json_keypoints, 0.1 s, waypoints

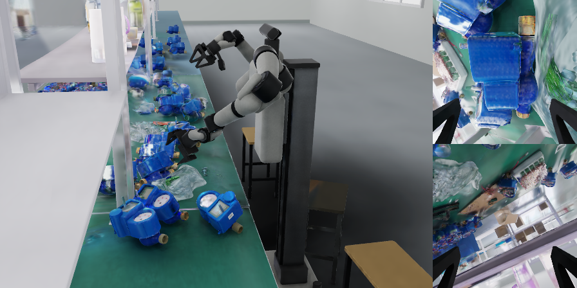R 278 -264 428, 78 0 -62, 34 84 43, 89. L 389 113 139, 58 -44 -69, -47 51 -72, 89. Camera 403 1860 814, -10 -93 -34, -99 10 0
{"right": {"points": [184.1, -264.5, 502.9, 259.6, -309.7, 404.8, 296.1, -218.2, 451.2]}, "left": {"points": [319.6, 165.7, 221.6, 363.4, 140.7, 99.8, 414.9, 85.3, 178.8]}}

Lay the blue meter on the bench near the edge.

{"left": {"points": [322.3, 161.7, 221.9, 368.5, 134.0, 101.5, 415.8, 77.6, 182.2]}}
